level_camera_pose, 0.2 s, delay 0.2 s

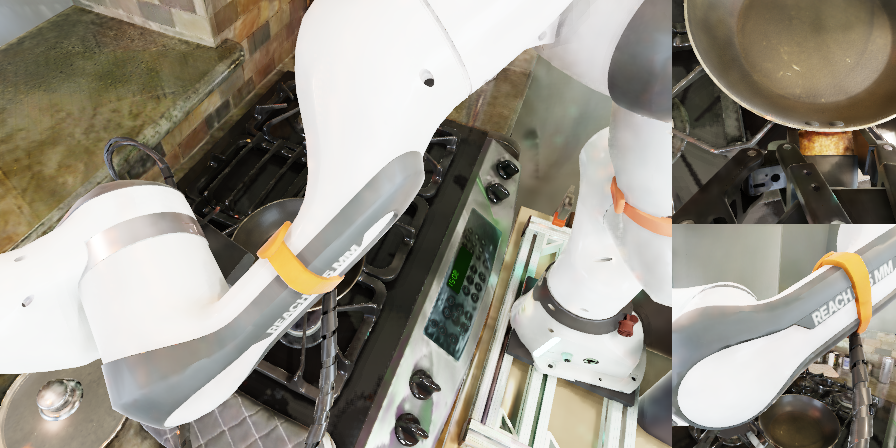R -121 548 285, 37 81 45, 78 -1 -62, 41. Camera 685, 0 79 61, 100 0 0
R470637321537581545578499438041

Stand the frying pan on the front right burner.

R479636339538582543575500434002
